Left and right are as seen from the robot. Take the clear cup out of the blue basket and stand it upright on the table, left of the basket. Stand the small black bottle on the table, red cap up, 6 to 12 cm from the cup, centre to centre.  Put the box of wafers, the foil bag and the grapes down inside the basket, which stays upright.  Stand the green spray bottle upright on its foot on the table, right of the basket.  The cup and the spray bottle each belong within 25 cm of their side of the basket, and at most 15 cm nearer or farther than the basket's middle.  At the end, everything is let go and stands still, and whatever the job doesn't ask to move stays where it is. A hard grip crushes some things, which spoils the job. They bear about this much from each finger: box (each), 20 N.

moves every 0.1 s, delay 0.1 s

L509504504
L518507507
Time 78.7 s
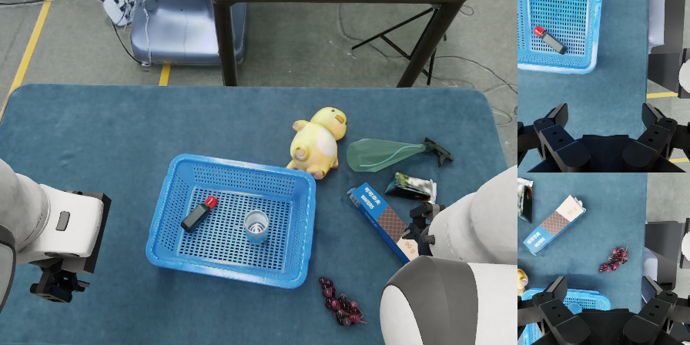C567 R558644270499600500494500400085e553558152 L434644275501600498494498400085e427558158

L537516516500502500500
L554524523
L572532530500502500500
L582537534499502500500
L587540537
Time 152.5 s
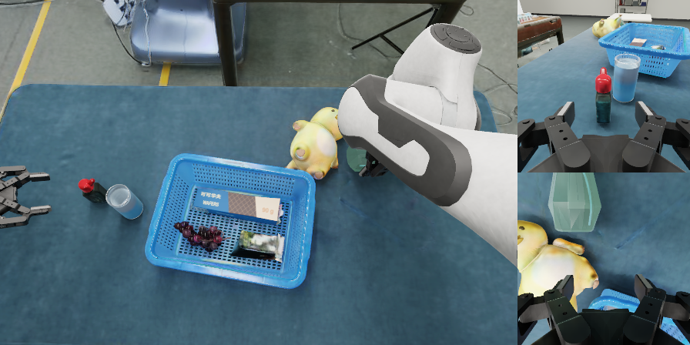C567 R556676334484599496523500403070e562563229 L381692319589537526528499404070e394587251

R582512549499502506500
R582515550499502506500
R577521548499502505500
R572526546499502505500
R555533539499501504500
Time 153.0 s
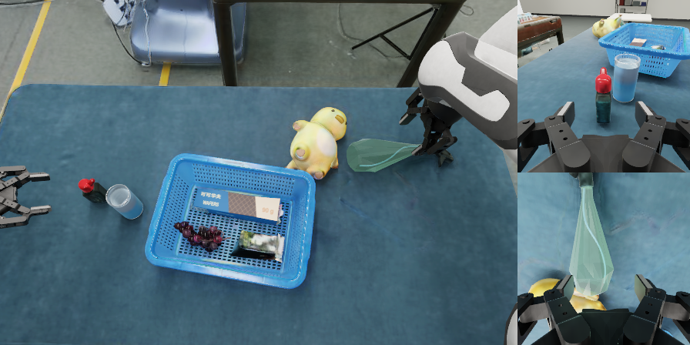C567 R587679348478597496518500402070e574574241 L381692319589537526528499404070e394587251

R542538534
R524536525
R512531519
R505519513
R503508511
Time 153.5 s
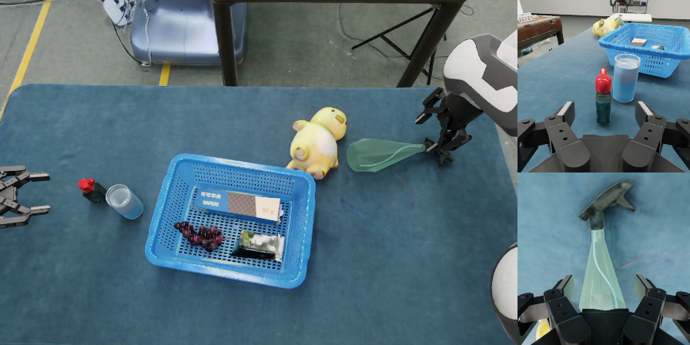C567 R599692355473596495517499401070e582588250 L381692319589537526528499404070e394587251

R503501510
R502498509
R502498507
R502500506
R502501504
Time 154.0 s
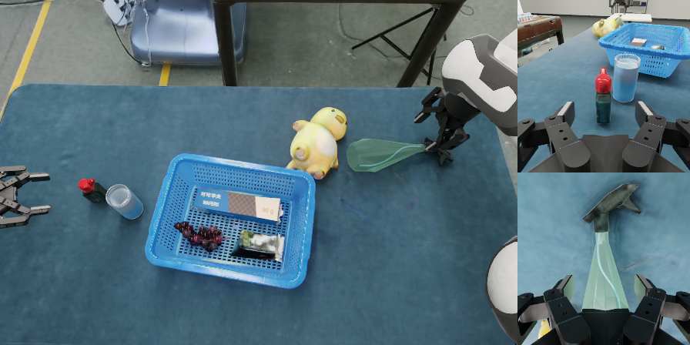C567 R599693356473596496517500401070e582590251 L381692319589537526528499404070e394587251

R503502502
R503502501
R503501500
hold
hold
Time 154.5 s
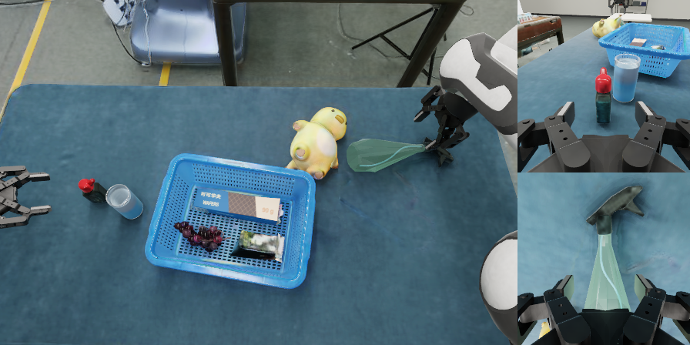C567 R600693357475597495518500402070e582592252 L381692319589537526528499404070e394587251

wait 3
R498511497
R497522496500498500500
R497538496
R497552496
R499552499
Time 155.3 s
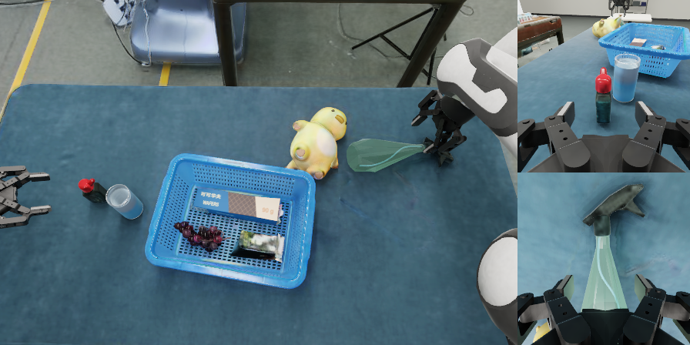C567 R599698356474596494520499402070e582594253 L381692319589537526528499404070e394587251

R500546500
R501532501
R502520503
R502509504503500498500
R503503504503500498500
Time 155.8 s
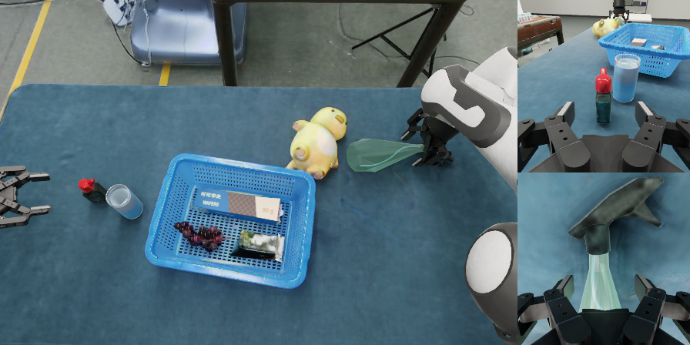C567 R598713355473596492520498402070e583600256 L381692319589537526528499404070e394587251

R503501504503500498500
R502501504502500498500
R502501504
R502501504
R502501503
R502502501
R501502500
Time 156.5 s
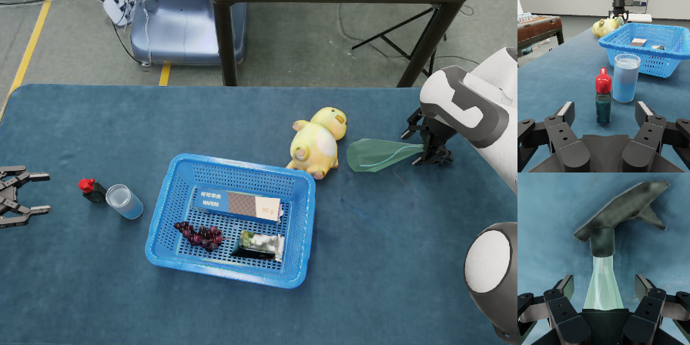C567 R599713356474596494520500402070e583600256 L381692319589537526528499404070e394587251

R500502499
R500502498
R499501498
hold
hold
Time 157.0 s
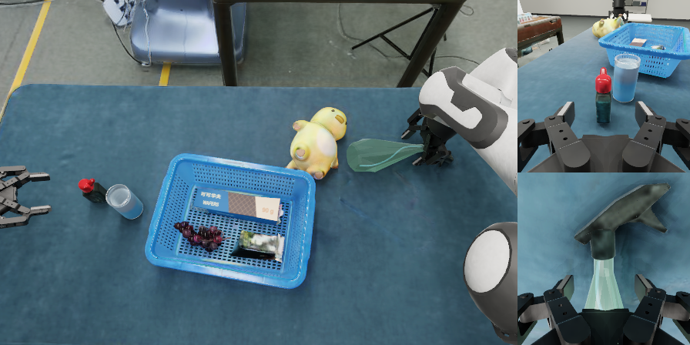C567 R599714356475597494521500402070e583600256 L381692319589537526528499404070e394587251

hold
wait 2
R500499500500501500460
R500499500500501500460
R500499499500501500460
R499499499500501500460
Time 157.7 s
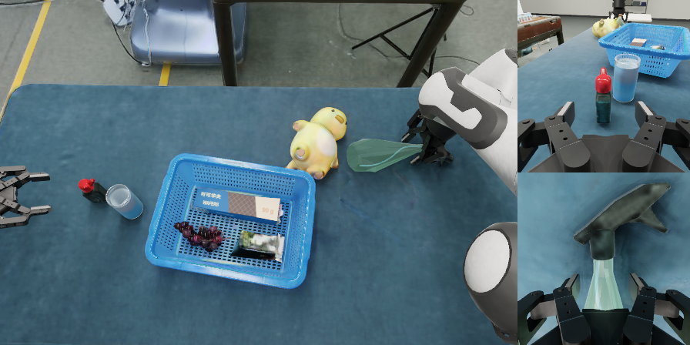C567 R599714356475597494520500402057e583600256 L381692319589537526528499404070e394587251

R499499499500500500460
R499498499500500500463
R500498499500500500469
R500498499500500500469
R500498499500500500469
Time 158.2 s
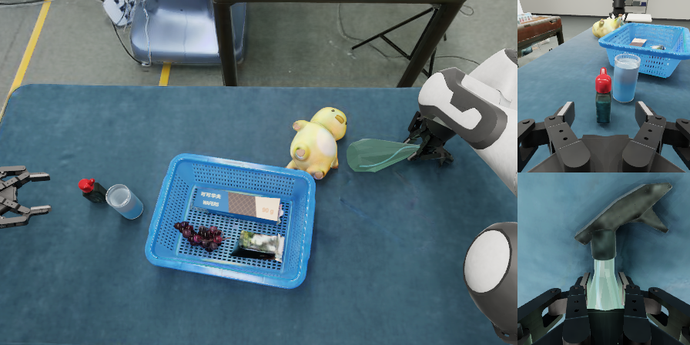C567 R599714356475597495520500402031e583600256 L381692319589537526528499404070e394587251

hold
hold
hold
hold
R500489500
R500480500
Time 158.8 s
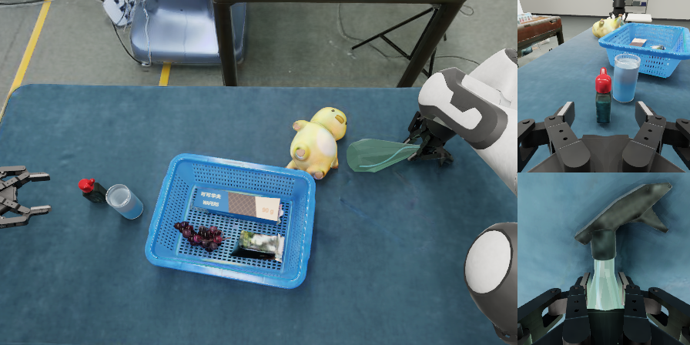C567 R599713356475597495520500402031e583599256 L381692319589537526528499404070e394587251

R499461499500500499490
R498444496500499497490
R491433489501497488490
R485428481502495479490
R478438474504494470490
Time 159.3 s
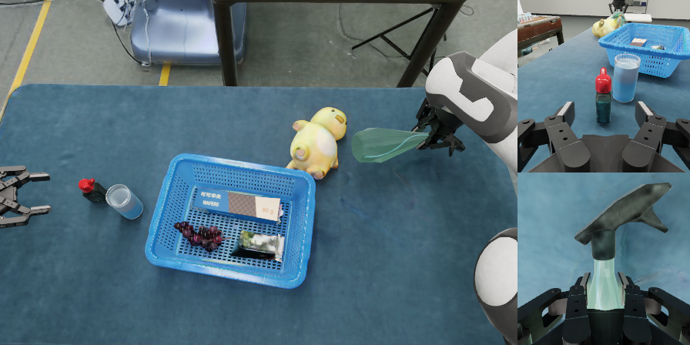C567 R600698357482598498521502402031e580591252 L381692319589537526528499404070e394587251

R474450470507493465490
R473465467509493463490
R475475464510493463490
R478481464511493463490
R479482466512493464490
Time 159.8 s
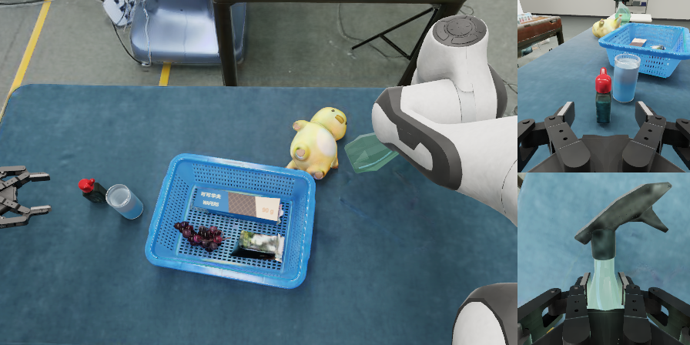C567 R591681351528596508530499405031e562570240 L381692319589537526528499404070e394587251

R480481469514493465490
R480479472515493465490
R481477475516493465490
R482475476516493465490
R484473478517494464490
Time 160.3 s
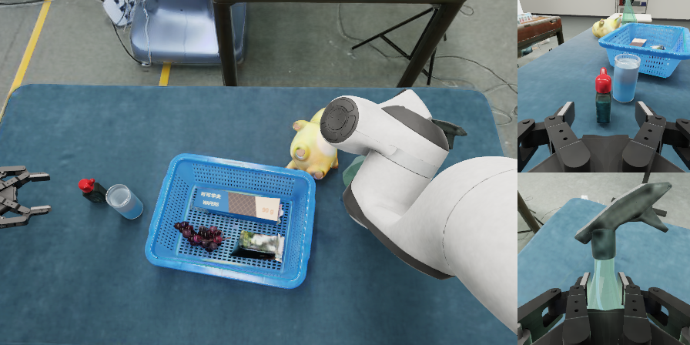C567 R583676341563573527540500408031e550562230 L381692319589537526528499404070e394587251

R484471480518495464490
R486474483518495466490
R487477486518496468490
R490484491516496473490
R491491496514497476490
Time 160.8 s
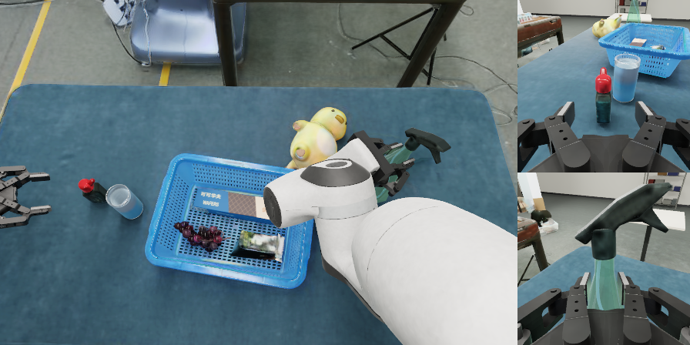C567 R575669331583531546548499412031e541561225 L381692319589537526528499404070e394587251

R494504502510498483490
R497514506507499488490
R499516509505500492490
R500514511504501493490
R500509513503501494490
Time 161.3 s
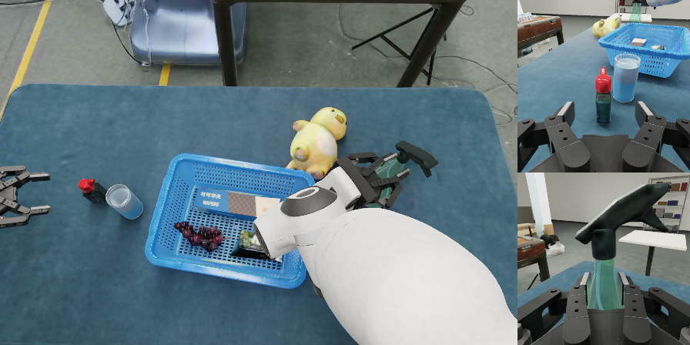C567 R574673327585516550551500414031e536564229 L381692319589537526528499404070e394587251

R498505515503501495490
R497502516503501495490
R497502515503501496490
R498502514503501496490
R498502513503501496490
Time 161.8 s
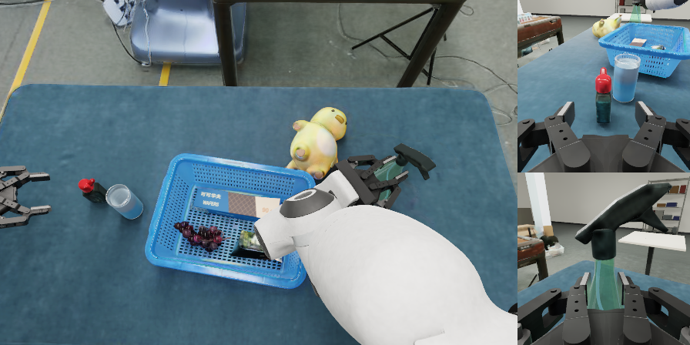C567 R574675327585514550551499414031e535566231 L381692319589537526528499404070e394587251

R498502513503501496490
R498502513503501496490
R498502513503501496490
R498502512502500496490
R499502509501500497490
R500502505
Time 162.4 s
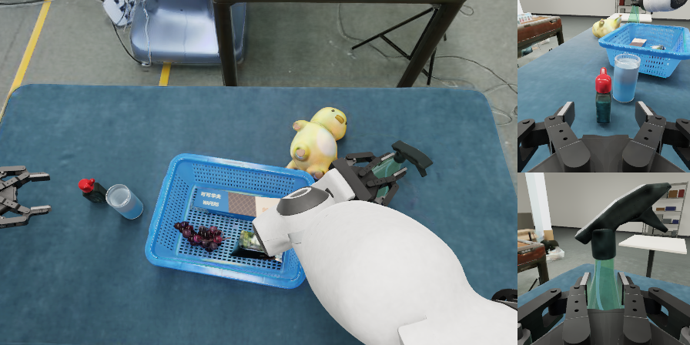C567 R573675330586511550550500414031e533568233 L381692319589537526528499404070e394587251

R500502502
hold
R501502499
R501502498
R501502498
R501502498
R501502498
R501502498
R501502498
R501502498
R501502498500500501540
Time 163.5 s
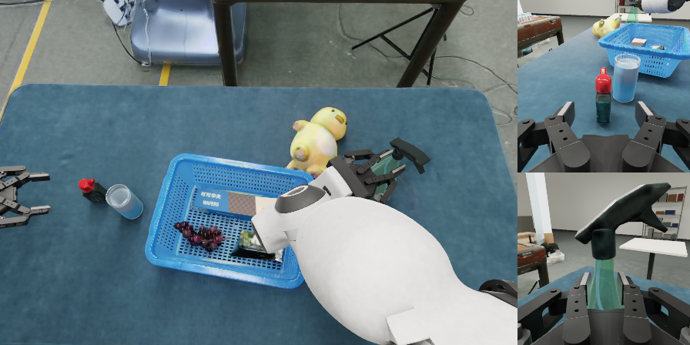C567 R573675331586509550550500414031e532569235 L381692319589537526528499404070e394587251

R501502498500500501540
R501502498500500501540
R500498499500500500540
R499495501501500500531
R498494502501500500522
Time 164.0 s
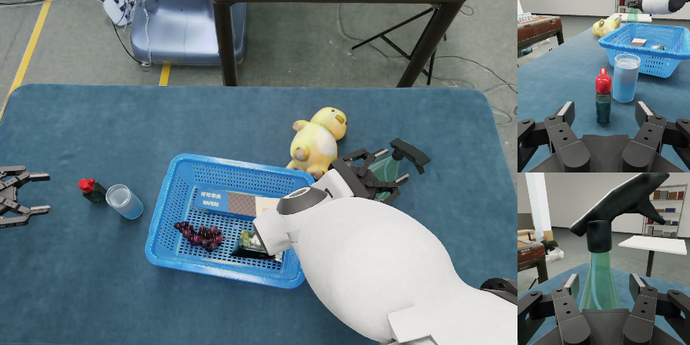C567 R574677330586511550550499414063e533570235 L381692319589537526528499404070e394587251

R498494502501500500513
R499494502
R499494502
R499494501
R499495501
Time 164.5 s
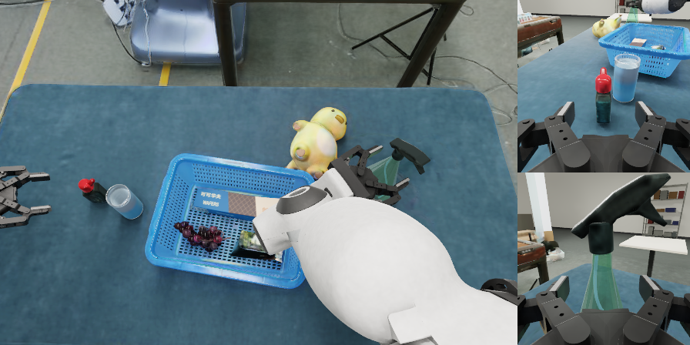C567 R573676330586510550550500414080e533569235 L381692319589537525528499404070e394587251

R500497500
hold
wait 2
R494499495
R487499491
R475497484
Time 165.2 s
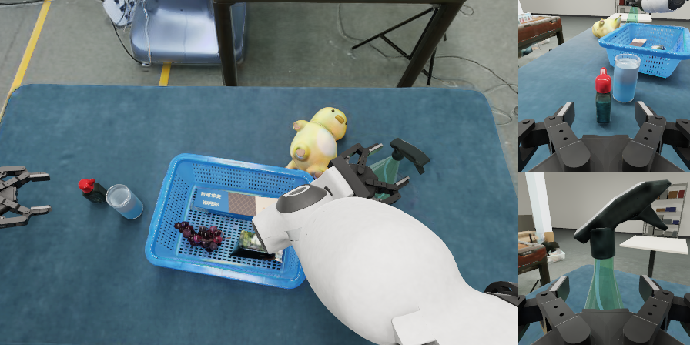C567 R573675331586510551551501414080e533569234 L381692319589537525528499404070e394587251

R465495476
R459494471
R458493468
R467493472
R477493476
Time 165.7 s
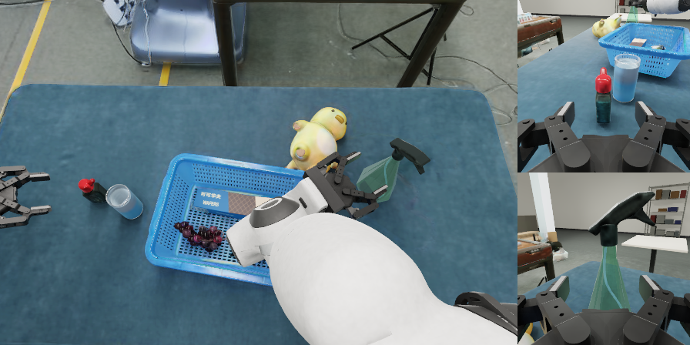C567 R559675325585510552552501415080e529568231 L381692319589537525528499404070e394587251

R490495483499502499500
R498496488499503499500
R503497490499503499500
R503498491498503499500
R503498492498502499500
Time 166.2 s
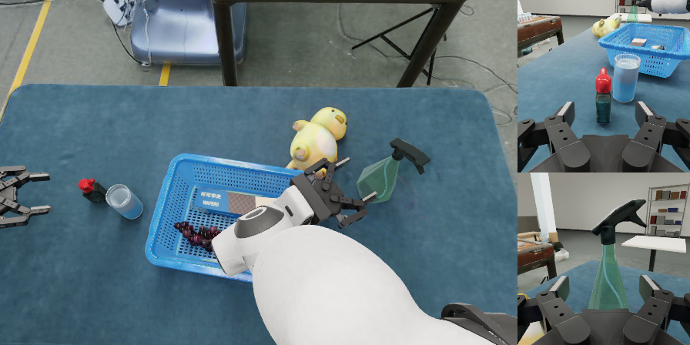C567 R554674322585510552552501415080e528567229 L381692319589537525528499404070e394587251

R502498492
R502498493
R500499495
R499499497
hold
